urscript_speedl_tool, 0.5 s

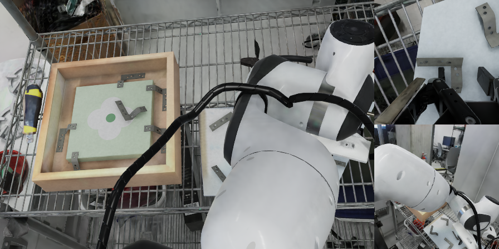R 147 844 355, -5 99 -12, -94 0 34, 49. Camera 866, -14 88 45, 99 16 0

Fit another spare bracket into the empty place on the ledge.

speedl(in_tool([0.001, -0.001, 0.000, 0.00, 0.00, 0.00]), a=5)
rq_move(112)
